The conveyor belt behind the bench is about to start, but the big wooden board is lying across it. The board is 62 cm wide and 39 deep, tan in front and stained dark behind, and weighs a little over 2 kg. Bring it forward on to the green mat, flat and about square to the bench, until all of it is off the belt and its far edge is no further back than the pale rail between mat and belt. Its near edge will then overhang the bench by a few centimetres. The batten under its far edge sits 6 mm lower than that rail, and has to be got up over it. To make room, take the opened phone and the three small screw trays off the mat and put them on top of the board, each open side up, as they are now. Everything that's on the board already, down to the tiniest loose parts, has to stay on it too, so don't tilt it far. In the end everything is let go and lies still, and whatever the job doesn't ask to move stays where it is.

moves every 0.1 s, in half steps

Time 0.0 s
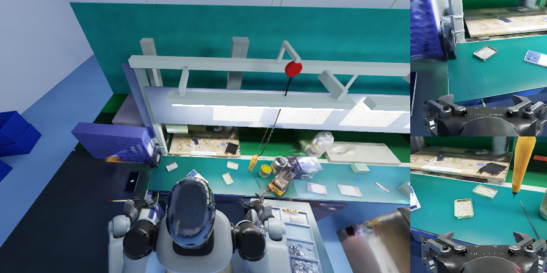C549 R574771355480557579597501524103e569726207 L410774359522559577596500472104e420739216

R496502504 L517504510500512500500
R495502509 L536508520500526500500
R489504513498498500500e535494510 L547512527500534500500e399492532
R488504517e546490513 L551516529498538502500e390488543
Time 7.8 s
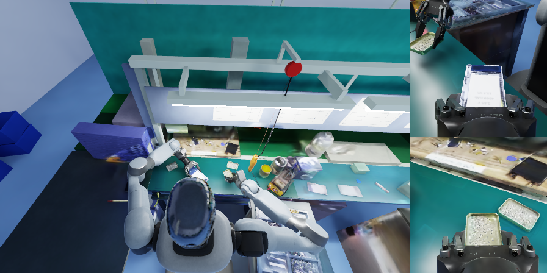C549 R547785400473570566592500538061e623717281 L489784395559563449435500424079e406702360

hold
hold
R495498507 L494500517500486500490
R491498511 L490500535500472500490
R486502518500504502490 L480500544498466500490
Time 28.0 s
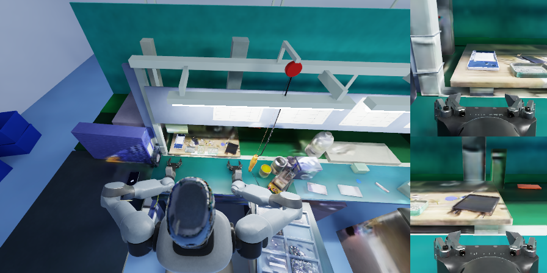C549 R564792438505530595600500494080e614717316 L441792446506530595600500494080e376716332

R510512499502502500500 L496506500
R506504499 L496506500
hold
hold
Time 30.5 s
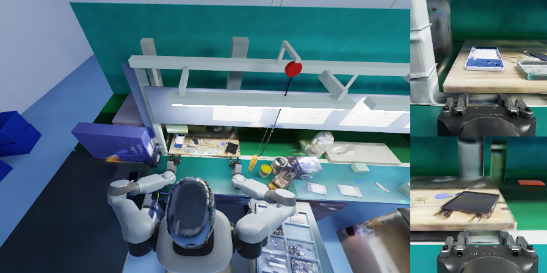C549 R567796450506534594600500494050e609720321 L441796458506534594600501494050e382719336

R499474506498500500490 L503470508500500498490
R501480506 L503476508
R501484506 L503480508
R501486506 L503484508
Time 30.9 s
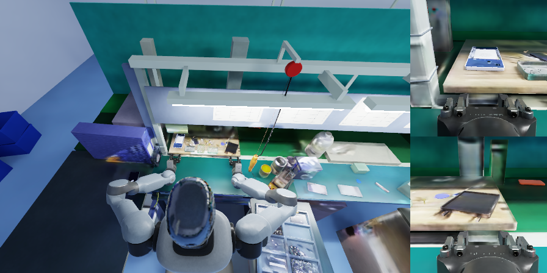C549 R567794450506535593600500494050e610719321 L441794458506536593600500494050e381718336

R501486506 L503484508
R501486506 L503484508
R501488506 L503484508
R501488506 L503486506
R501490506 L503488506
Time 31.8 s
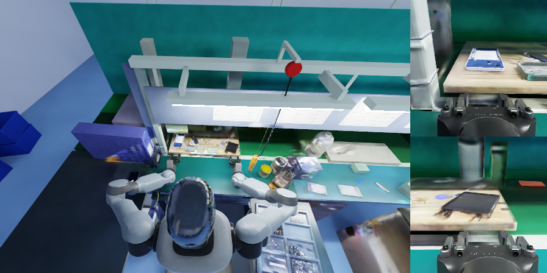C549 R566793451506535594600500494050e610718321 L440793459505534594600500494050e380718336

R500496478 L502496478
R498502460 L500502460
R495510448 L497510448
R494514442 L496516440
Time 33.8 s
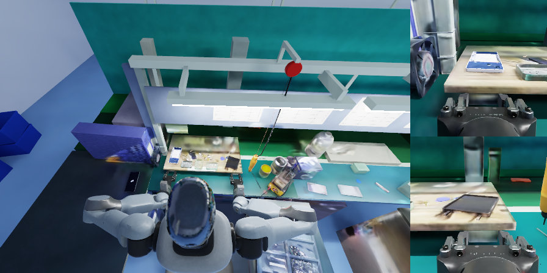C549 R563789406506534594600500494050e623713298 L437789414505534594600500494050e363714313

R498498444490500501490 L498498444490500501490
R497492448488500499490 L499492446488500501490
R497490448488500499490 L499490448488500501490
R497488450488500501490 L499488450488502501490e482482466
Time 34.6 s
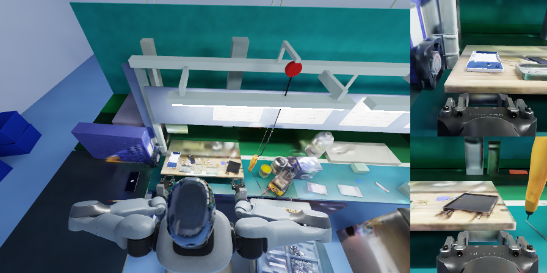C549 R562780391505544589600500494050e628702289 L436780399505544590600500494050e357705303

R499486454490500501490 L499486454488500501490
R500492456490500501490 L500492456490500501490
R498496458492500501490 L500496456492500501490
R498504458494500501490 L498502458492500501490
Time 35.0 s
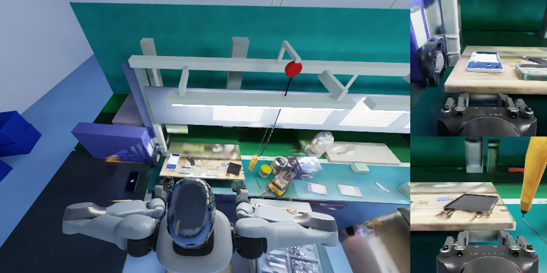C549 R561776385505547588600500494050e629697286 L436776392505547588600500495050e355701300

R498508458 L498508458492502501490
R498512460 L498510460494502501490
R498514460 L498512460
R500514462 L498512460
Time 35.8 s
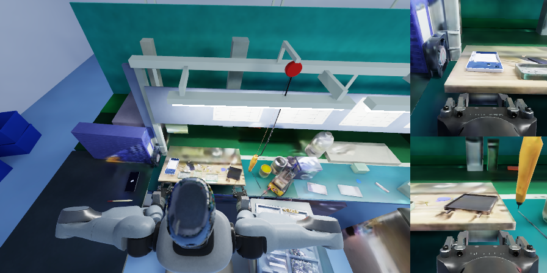C549 R561776374505547588600501494050e630694282 L435776382505547588600499494050e354698295

R498524456498500498490 L497522454
R499532452500500498490 L497534452498500502490
R499540450502500500490 L497540450500500500490
R499546452502500500490 L497546448500500500490e503526488
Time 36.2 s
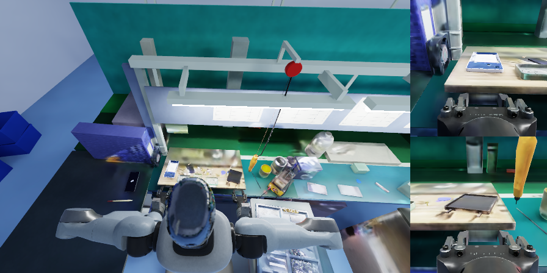C549 R560778368505542590600500494050e629697282 L435778376505543590600500494050e354700295

R499548452500500500490 L497548448500500502490e505528487
R499546452500500500490 L497546450500500502490
R497546450500500500490 L495546452502500502490
R497546452502500498490e492538483 L495544452502500502490
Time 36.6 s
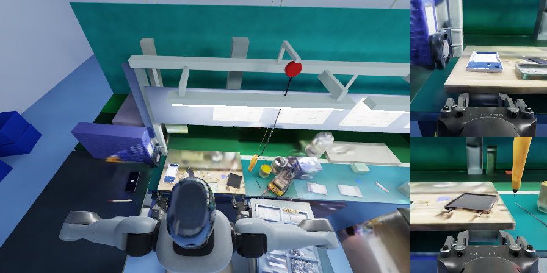C549 R560784362505538592600500494050e628702282 L434784369505538592600500495050e355706293

R497546452502500498490e492538477 L495544450500500502490
R499544454502500500490 L497544454500500502490
R500544458502500500490 L498542458502502502490
R499534470 L497532468e504518476
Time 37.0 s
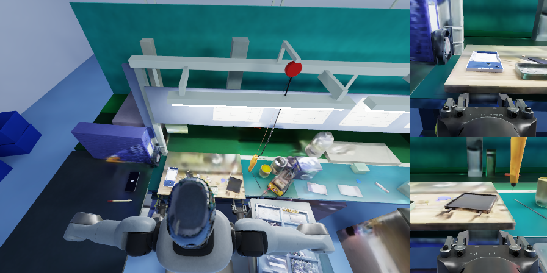C549 R560789356505533594600500494050e626709279 L434789364506533594600500494050e357711293

R499532474498500498490 L497532472498500502490e503520472
R500532476500500500490e491524475 L497532474500500502490
R500530478e493520471 L498530476
R500528480500500500490 L498528478498500502490
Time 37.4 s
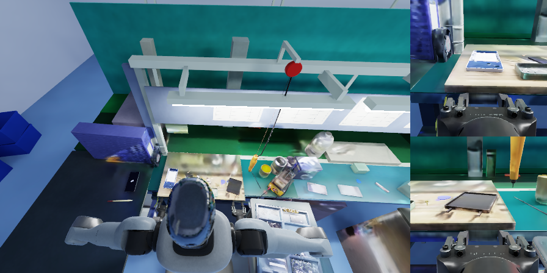C549 R559792355505531595600501494050e625712276 L434792362505531595600500494050e358715290

R500528480 L498526480
R500528482500500498490 L498528480498500502490e503516474
R500524482e493514475 L498524480e503514470
R500524482e493512469 L498524480498500502490
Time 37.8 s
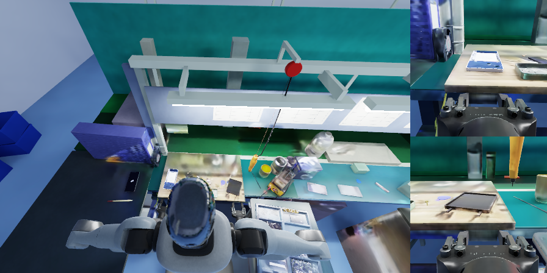C549 R560794354506528596600500494050e624716274 L434794362505528596600500495050e359718287

R500526482498500500490 L498526480
R500528482 L498528480498502502490
R500522482 L498522480e502508480
R500516482e497504486 L498518480e500502482
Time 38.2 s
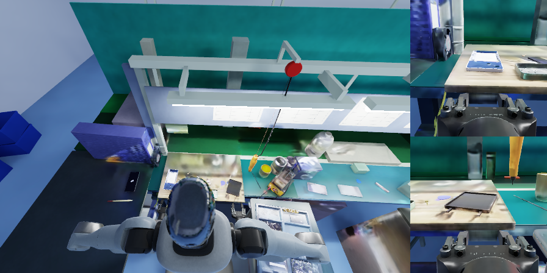C549 R559796354506527596600501494050e623717272 L434796362506526596600499494050e359720285

R500514484e497504486 L498516482
R500514484 L498516482494500503490
R500514484 L498516482494500503490
R500514484 L498516482494500503490
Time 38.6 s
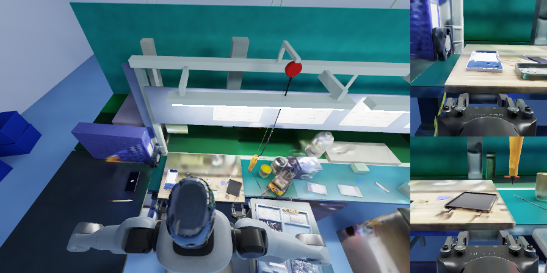C549 R560796354505528596600501494050e623717270 L434796361506527596600500494050e359720285

R501514486 L498514484
R501512488 L499512486
R499512488 L499510488
R499510490 L499510490
R499510490498500498526 L499510490496500500526
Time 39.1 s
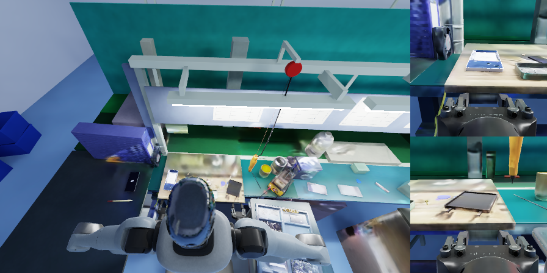C549 R560796353506528596600501494050e623717270 L434796361506527596600500494051e359720284

R499510490498500498526 L499510490496500500526
R499508492498500498523 L497508492498500500523
R502498504502500500507 L496504500500500502508
R502498504 L496502500
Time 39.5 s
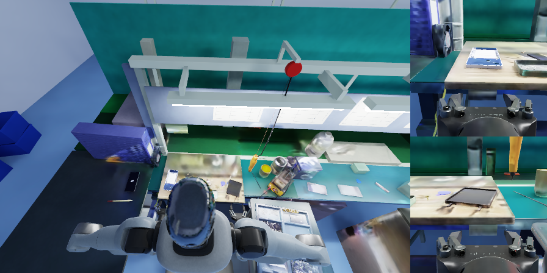C549 R559798351506529595600500494074e623718270 L434797359506528596600500494074e359720284

R500498504
R498496504
hold
R499498486 L498500484
R499498468 L497500468
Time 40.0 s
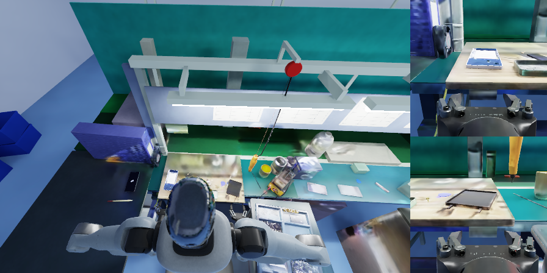C549 R559797350506528596600500494074e623717269 L434797358506528596600501494075e359719283

R497494452 L497496454
R497488446e502484460 L497486450e494488462
R499490466e500486460 L501490468e496490462
R502470482 L501468486
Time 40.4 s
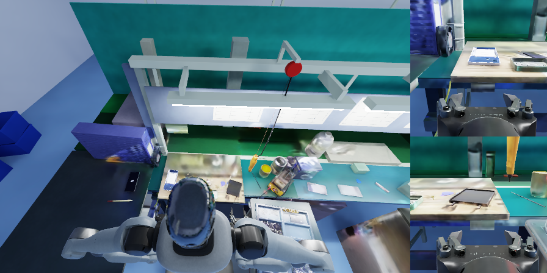C549 R559795343506528596600500494074e623715264 L433795350506529596600501494075e358717278

R499440490 L501438494
R497442490 L501440494
R497458492e508468483 L504458496e490474483
R500480496e502482480 L504480498e496488480
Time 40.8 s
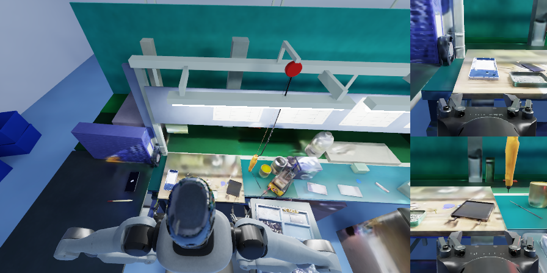C549 R559785342506528596600500494074e625709263 L433785349506528596600501494075e356711277

R500494496 L502492498
hold
hold
hold
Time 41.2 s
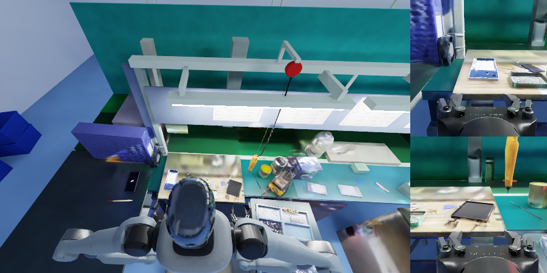C549 R559785341506528596600500494074e625708262 L433785349506529596600500494075e356711276

hold
hold
hold
hold
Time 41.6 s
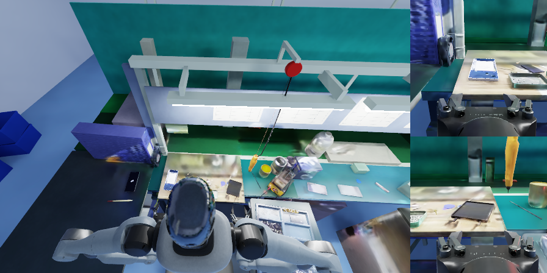C549 R559785341506528596600500494074e625708262 L433785349506528596600500494075e356711276

hold
hold
hold
hold
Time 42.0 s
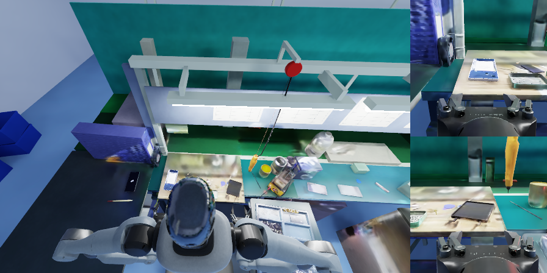C549 R559785341506528596600500494074e625708262 L433785349506528596600500494075e356711276

hold
hold
hold
hold
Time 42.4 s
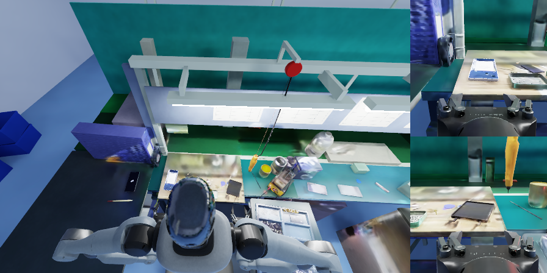C549 R559785341506528596600500494074e625708262 L433785349506528596600500494075e356711276

done
